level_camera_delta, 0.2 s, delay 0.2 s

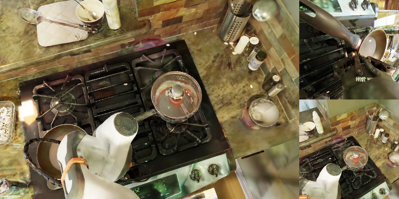R -217 935 164, -47 88 -2, -88 -47 -10, 4. Camera 1041, 0 93 36, 100 0 0

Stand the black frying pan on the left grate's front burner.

R496515498500501502496
